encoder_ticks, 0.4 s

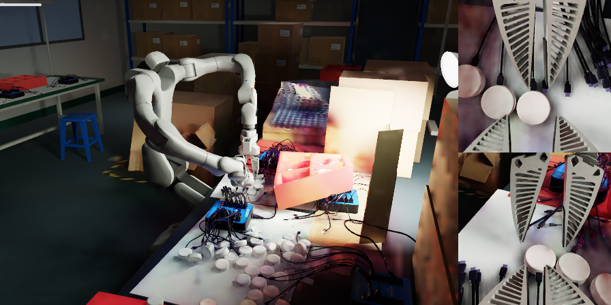R joints -25 -51 -95 -84 35 15 48, 426 24 34, -12 80 -58, 96 24 13, 19. L joints -16 40 119 -116 -76 58 -9, 422 87 47, 5 -13 -99, -99 -17 -3, 55. Camera 952 -1672 845, -32 88 -34, 94 34 0
1769,1472,972,1091,2447,2219,2598,19,1864,2500,3401,731,1183,2710,1944,55

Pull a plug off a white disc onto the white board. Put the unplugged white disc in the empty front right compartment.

1768,1467,973,1086,2450,2217,2596,20,1872,2505,3395,740,1163,2720,1952,57
